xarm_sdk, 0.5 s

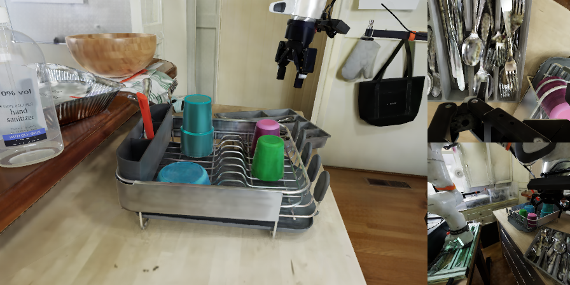R 531 -177 205, 7 7 -100, -65 76 1, 85. Camera 422 630 405, 33 -83 -44, -92 -39 4
arm.set_servo_cartesian([531.3, -176.9, 205.2, 179.6, 5.4, -139.5])
arm.set_gripper_position(846)

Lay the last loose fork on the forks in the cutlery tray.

finish()
